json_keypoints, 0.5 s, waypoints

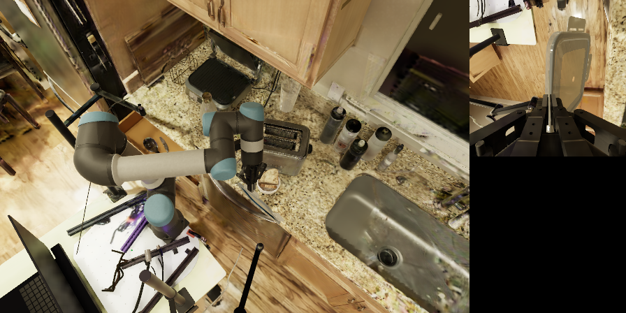R 256 -260 375, -41 -37 -83, 91 -23 -35, 3. Camera -110 -497 1435, 35 30 -89, 65 -76 0
{"arm": {"points": [305.1, -215.1, 474.3, 245.2, -257.4, 378.7, 266.1, -262.7, 370.7]}}

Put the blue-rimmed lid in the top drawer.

{"arm": {"points": [307.3, -208.2, 474.2, 248.5, -250.9, 378.2, 266.7, -255.3, 371.1]}}
